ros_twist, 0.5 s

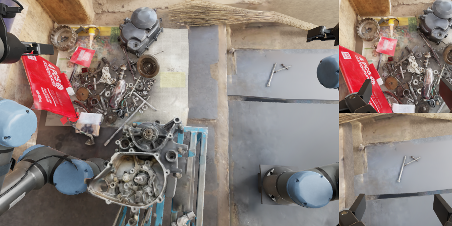R 493 -436 315, 34 -1 -94, -10 -99 -3, 88. L 367 469 427, 48 2 -88, 1 -100 -1, 87. Camera 44 44 989, 25 4 -97, 5 -100 -3

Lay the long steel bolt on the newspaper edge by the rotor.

right_twist: {linear: {x: 0.142, y: -0.014, z: -0.436}, angular: {x: 0.06, y: 0.39, z: -0.27}}
right_gripper: {position: 0.088}
left_twist: {linear: {x: 0.000, y: 0.000, z: 0.000}, angular: {x: 0.00, y: 0.00, z: 0.00}}
left_gripper: {position: 0.087}
